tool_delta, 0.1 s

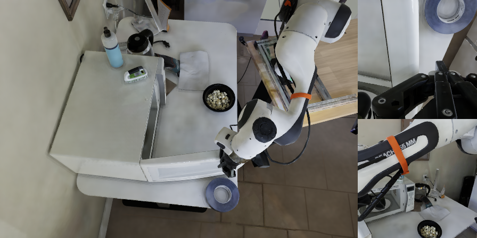R 162 967 273, -19 98 -1, 14 2 -99, 0. Camera 1275, 0 90 44, 100 0 0

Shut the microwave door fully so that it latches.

R501484523498498500500
